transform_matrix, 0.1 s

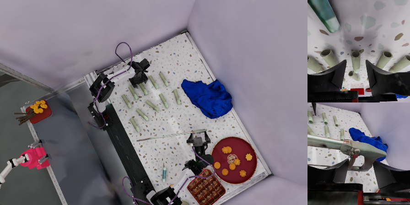R 461 -135 169, 49 85 -17, 84 -41 35, 72. L 335 333 27, 0 0 -100, 100 0 0, 58. Camera 219 -13 1434, 9 13 -99, 84 -54 0
right matrix: -0.223 0.842 0.491 0.461 0.317 -0.414 0.853 -0.135 0.922 0.346 -0.175 0.169; gripper: 0.072
left matrix: 0.002 1.000 -0.002 0.335 1.000 -0.002 0.003 0.333 0.003 -0.002 -1.000 0.027; gripper: 0.058

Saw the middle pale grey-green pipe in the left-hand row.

right matrix: -0.222 0.842 0.491 0.461 0.317 -0.414 0.853 -0.135 0.922 0.345 -0.175 0.169; gripper: 0.030
left matrix: 0.020 1.000 -0.022 0.335 1.000 -0.020 -0.002 0.328 -0.002 -0.022 -1.000 0.020
